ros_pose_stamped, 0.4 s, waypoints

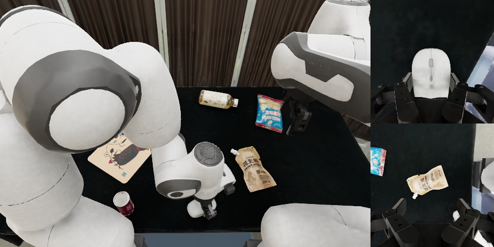R 320 -258 313, -3 1 -100, -100 4 3, 85. L 166 -24 35, -1 -1 -100, -90 -43 1, 57. Camera -123 20 825, 64 3 -77, 4 -100 0
right_pose: {position: {x: 0.3196, y: -0.2583, z: 0.3132}, orientation: {x: 0.694, y: -0.720, z: -0.015, w: 0.009}}
right_gripper: {position: 0.0850}
left_pose: {position: {x: 0.1657, y: -0.0243, z: 0.0353}, orientation: {x: 0.845, y: -0.535, z: 0.000, w: 0.005}}
left_gripper: {position: 0.0574}

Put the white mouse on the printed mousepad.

left_pose: {position: {x: 0.1649, y: -0.0220, z: 0.0719}, orientation: {x: 0.844, y: -0.536, z: 0.001, w: 0.002}}
left_gripper: {position: 0.0176}
